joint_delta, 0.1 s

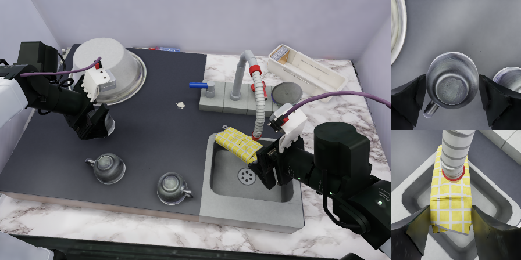R joints 27 51 37 -17 -10 -6, 250 -147 175, 66 54 -53, 63 -78 0, 58. L joints 3 95 77 -50 31 51, 365 265 145, 33 -49 -81, -81 -58 2, 73. Camera 3 1 695, 52 1 -85, 1 -100 0

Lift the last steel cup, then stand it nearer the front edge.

R500500500500500500459 L553467503443547572459
